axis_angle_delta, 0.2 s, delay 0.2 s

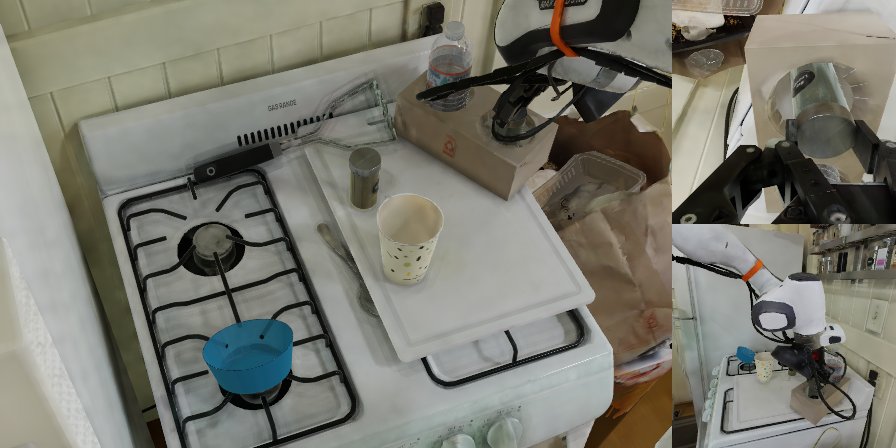R 556 -168 176, 29 10 -95, -25 97 3, 43. Camera -99 554 1116, 52 -33 -79, -54 -84 0

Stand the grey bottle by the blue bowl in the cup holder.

position: 0.4 0.1 -1.3; rotation: -0.48 -0.85 0.21 1.4; gripper: 0.3
